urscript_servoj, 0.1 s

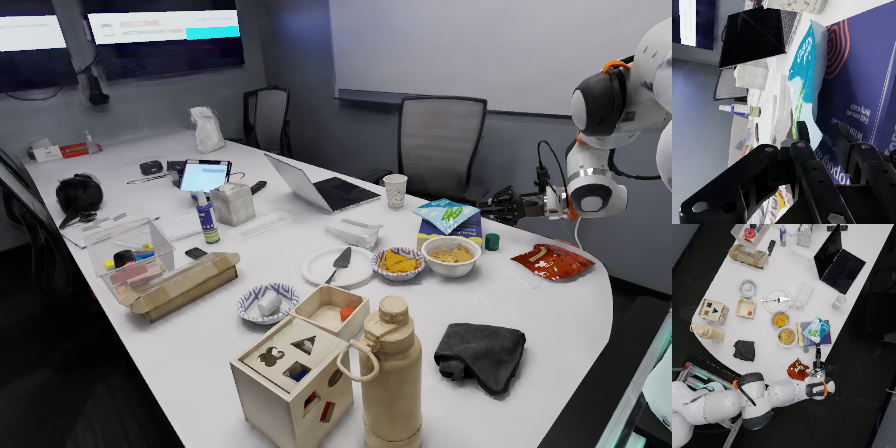R joints -51 76 -11 -69 101 98 117, 580 -482 93, 91 37 -19, -11 -22 -97, 25. Camera 30 534 592, 71 -56 -43, -65 -75 -9
servoj([-0.8840, 1.3202, -0.1942, -1.1991, 1.7715, 1.7099, 2.0461])
rq_move(181)

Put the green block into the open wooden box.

servoj([-0.9188, 1.2673, -0.2146, -1.2717, 1.7418, 1.6590, 2.0175])
